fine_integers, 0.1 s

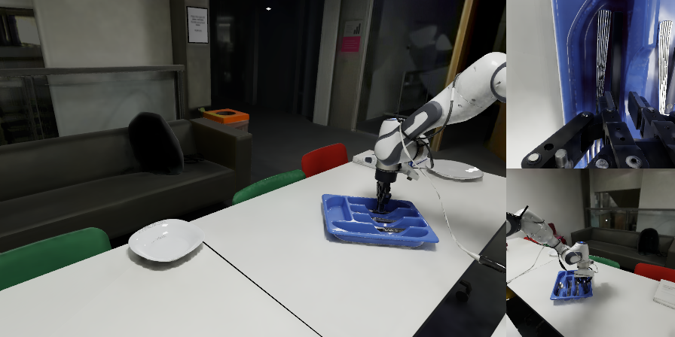R 625 -188 33, -2 1 -100, -68 73 2, 20. Camera 81 898 615, 72 -59 -37, -63 -78 3
62539,-18820,3269,11389,-29088,-265,2040

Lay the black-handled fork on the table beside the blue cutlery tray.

63027,-18963,2660,11187,-29319,-35,2077
